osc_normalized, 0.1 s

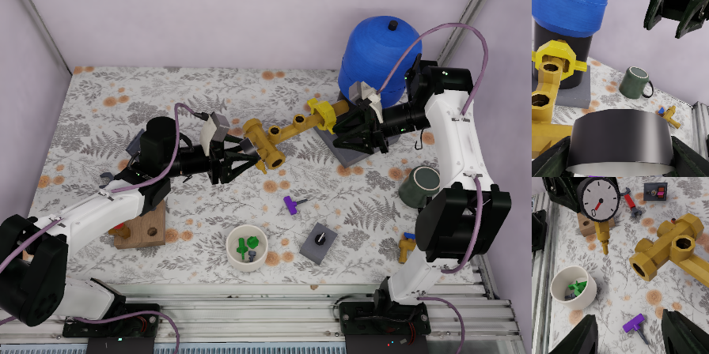R 310 -179 297, 5 86 -51, 97 -16 -17, 38. L 294 9 256, 29 -95 -16, -89 -32 32, 54. Camera -161 4 956, 49 -4 -87, -1 -100 4

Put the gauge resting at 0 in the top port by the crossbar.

[0.027, -0.032, -0.056, 0.011, 0.061, -0.047, 0.17, 0.064, -0.037, 0.049, 0.081, -0.022, 0.048, 0.72]
